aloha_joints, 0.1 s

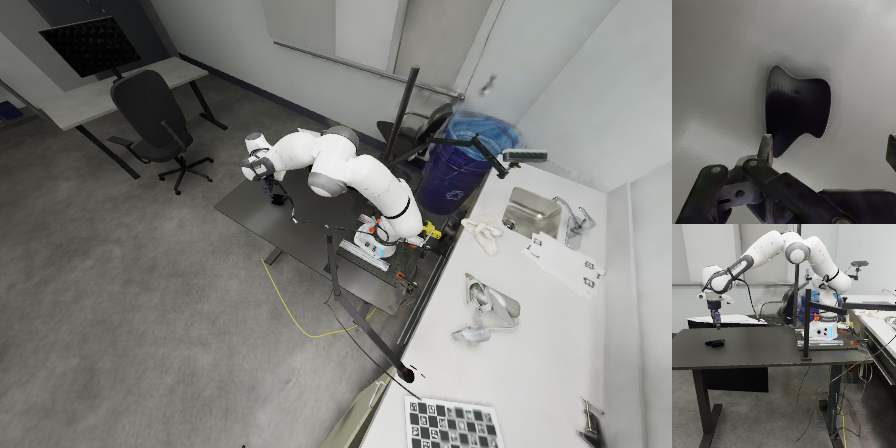R joints -142 42 -38 -96 30 127 -37, 64 -673 123, 0 0 -100, 91 42 0, 88. Camera 525 22 976, -45 -27 -85, -53 85 1
[-2.487, 0.727, -0.665, -1.677, 0.532, 2.214, -0.642, 1.00]

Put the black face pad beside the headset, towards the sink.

[-2.548, 0.841, -0.627, -1.595, 0.585, 2.240, -0.608, 1.00]
